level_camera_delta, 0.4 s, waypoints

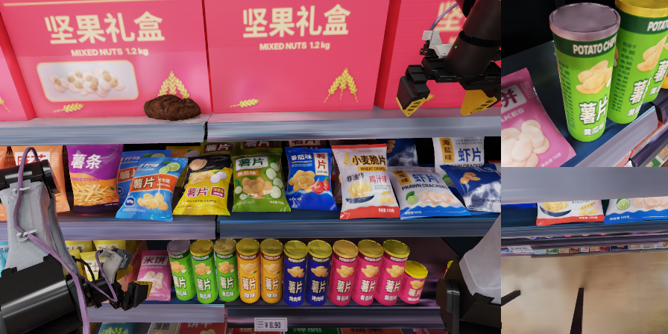R 340 109 498, 3 88 47, 100 0 -6, 93. L -332 575 573, 58 33 74, 79 0 -62, 93. Camera 427, -1 40 92, 100 3 0

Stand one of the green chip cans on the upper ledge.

L506502509505504494500
